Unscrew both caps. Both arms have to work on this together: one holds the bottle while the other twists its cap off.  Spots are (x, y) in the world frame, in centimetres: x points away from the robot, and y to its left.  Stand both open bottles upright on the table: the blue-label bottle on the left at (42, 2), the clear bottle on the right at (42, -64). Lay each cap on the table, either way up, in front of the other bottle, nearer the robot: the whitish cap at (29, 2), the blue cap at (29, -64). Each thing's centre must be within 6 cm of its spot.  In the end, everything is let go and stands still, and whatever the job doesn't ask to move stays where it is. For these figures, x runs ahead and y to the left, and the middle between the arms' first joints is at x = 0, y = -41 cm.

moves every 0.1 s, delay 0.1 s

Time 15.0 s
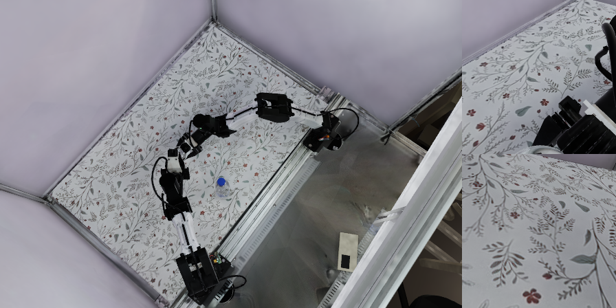C573 R445858352423527442436473572052 L449826347489534593599502510026

R488445511499523519490 L479480485512446486490
R489443509498522519490 L479482482511445486490
R491443508498522519490 L482482482510446486490
R491443508497521520490 L485481484509448487490
R492444508498520519490 L487478487509451489490
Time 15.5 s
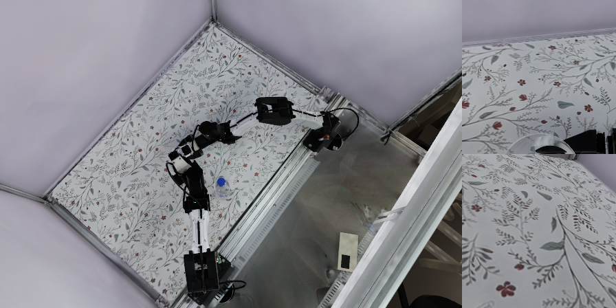C573 R444859353410522461456467584052 L450826345445538574576486564026

R493447508497519518490 L488480486508454490490
R494451507497517516490 L489477485506461493490
R495455506497515514490 L490473485505466495490
R496458505498512513490 L492463484506474498490
R496462505498509511490 L495455485507480499490
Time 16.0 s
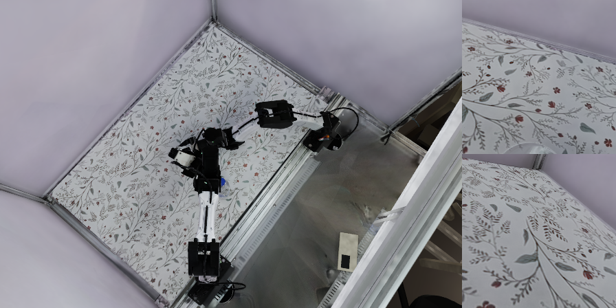C573 R444855353404514474471464589052 L449819345425543550544476586026

R497464506498507510490 L495455484507486501490
R497466506498506509490 L496457486507490502490
R497467505498505508490 L495470488505492503490
R497467504498505508490 L495477490504493504490
R497467504498504508490 L496479493505494504490
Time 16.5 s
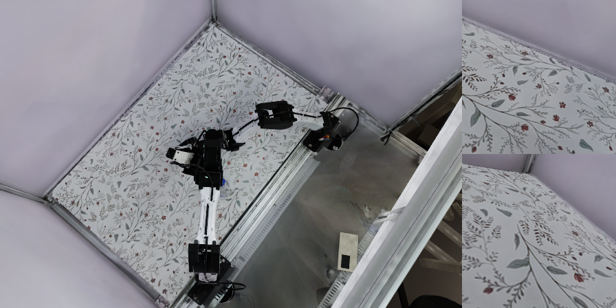C573 R443855353404512477474463589052 L449811343422544545537473589026

R498468503498504508490 L496479495506495504490
R498471501498502507490 L496478496507495504490
R499475500499501506490 L495477497507495504490
R499484499499500503490 L496479497506496503490
R499495500 L497483497505497503490
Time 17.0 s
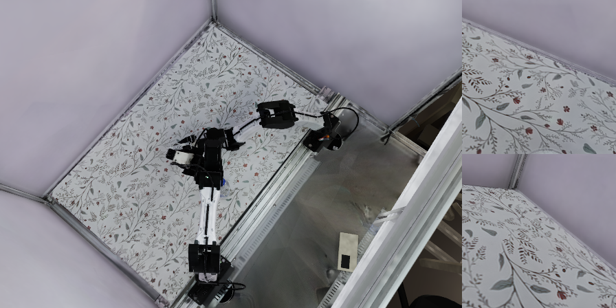C573 R443846354402504480480463591052 L448808342420541544534472590026

R499504500 L498490497503498502490
R499506500 L499495498
R499506499 L500496499
R499506499 L501497499
R499506500 L501497499
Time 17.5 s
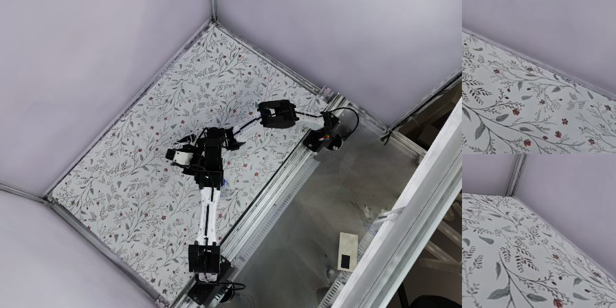C573 R443845354402504480480463591052 L448806342418539543533471590026

R499506500 L501498500
R499506500
R499505499
R499504500 L500503501
R499503500 L500503500
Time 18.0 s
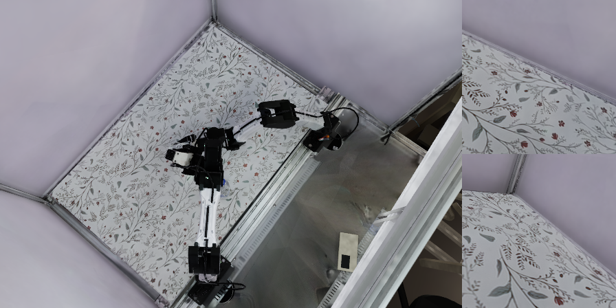C573 R443846354402505480480463591052 L448805341418538543533469589026

L500503500
L500503500
L500503500
L500503500
R500503501 L501503500
